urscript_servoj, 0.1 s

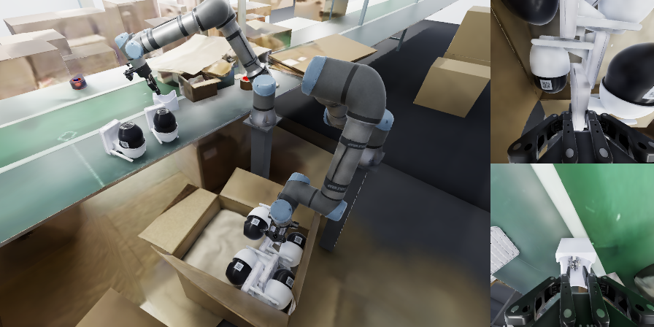R joints -144 -122 -78 -89 85 -15, 227 -851 110, -27 21 -94, -62 -79 0, 30. L joints -92 -139 -114 -45 83 -9, 393 96 -206, -47 -12 -87, 17 -98 4, 25. Camera 1049 344 756, -61 -43 -66, -57 82 0
servoj([-2.5107, -2.1302, -1.3692, -1.5496, 1.4790, -0.2636]) # right
rq_move(168) # right
servoj([-1.5980, -2.4312, -1.9874, -0.7928, 1.4399, -0.1587]) # left
rq_move(182) # left

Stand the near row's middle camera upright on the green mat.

rq_move(167) # right
servoj([-1.5983, -2.3173, -2.0251, -0.8683, 1.4404, -0.1591]) # left
rq_move(255) # left
